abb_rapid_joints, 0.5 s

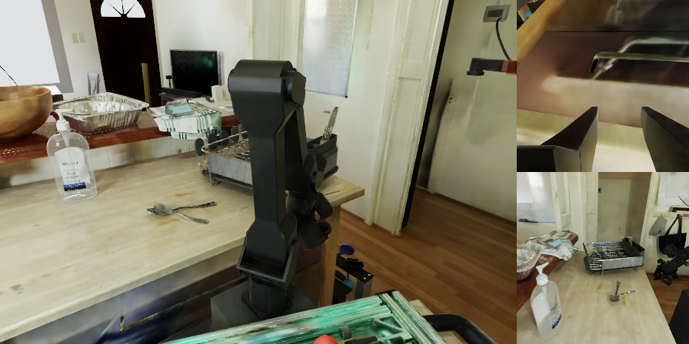R joints -60 81 19 2 -16 129, 174 -202 2, 48 -27 -84, 14 96 -23, 29. Camera -337 258 451, 75 -54 -39, -58 -81 0
MoveAbsJ [-59.6,81.2,18.6,2.5,-15.8,129.4], vmax, fine, tool0;
g_MoveTo 28.9;

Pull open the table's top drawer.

MoveAbsJ [-58.1,92.5,15.7,19.2,-17.1,131.9], vmax, fine, tool0;
g_MoveTo 0.0;
